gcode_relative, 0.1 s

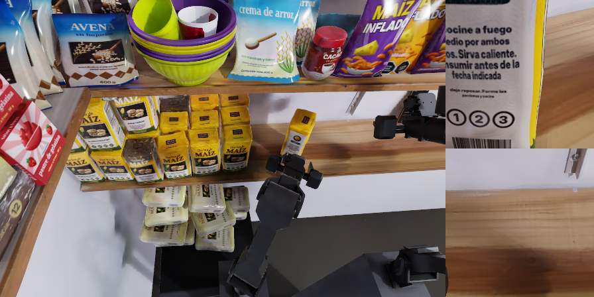R 352 -223 288, 78 2 -63, 1 -100 -1, 86. L 381 -5 76, 84 -49 -24, -50 -86 1, 86. Camera -115 294 794, 62 -3 -79, -5 -100 0

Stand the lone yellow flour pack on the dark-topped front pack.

T1 G91 G1 X0.0 Y0.0 Z0.0 A0.0 B0.0 C0.0 S86.0
T2 G91 G1 X0.9 Y2.0 Z2.0 A-0.2 B-0.7 C0.1 S86.0
